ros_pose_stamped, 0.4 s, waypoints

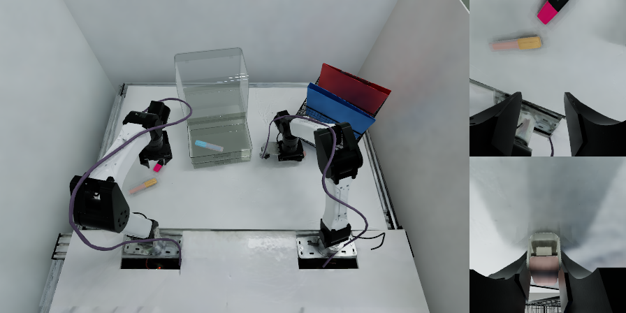R 357 -246 12, 2 -15 -99, 99 10 1, 26. L 252 293 158, 19 25 -95, 32 -93 -18, 47. Camera -166 17 965, 48 0 -88, 0 -100 0
right_pose: {position: {x: 0.3573, y: -0.2455, z: 0.0118}, orientation: {x: 0.669, y: 0.740, z: -0.049, w: 0.060}}
right_gripper: {position: 0.0264}
left_pose: {position: {x: 0.2517, y: 0.2932, z: 0.1583}, orientation: {x: -0.975, y: -0.151, z: -0.116, w: 0.112}}
left_gripper: {position: 0.0473}

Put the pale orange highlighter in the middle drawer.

right_pose: {position: {x: 0.3573, y: -0.2455, z: 0.0118}, orientation: {x: 0.669, y: 0.739, z: -0.049, w: 0.059}}
right_gripper: {position: 0.0151}
left_pose: {position: {x: 0.2437, y: 0.3181, z: 0.1495}, orientation: {x: -0.991, y: 0.061, z: -0.090, w: 0.083}}
left_gripper: {position: 0.0480}
